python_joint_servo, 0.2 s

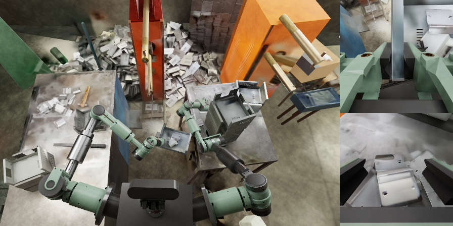R joints -41 103 97 -35 128 -74 -89, 720 -363 45, 41 -62 -67, -86 -52 -4, 73. L joints -1 87 17 -109 -53 75 -118, 411 27 85, 44 -12 -89, -26 -97 0, 12. Camera -104 -48 1385, 49 1 -87, 3 -100 1
right.servo_j([-0.715, 1.796, 1.695, -0.616, 2.228, -1.286, -1.557])
right.gripper.move(0.073)
left.servo_j([-0.022, 1.526, 0.304, -1.899, -0.916, 1.304, -2.051])
left.gripper.move(0.012)

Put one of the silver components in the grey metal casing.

right.servo_j([-0.800, 1.784, 1.581, -0.681, 2.225, -1.254, -1.457])
right.gripper.move(0.075)
left.gripper.move(0.000)
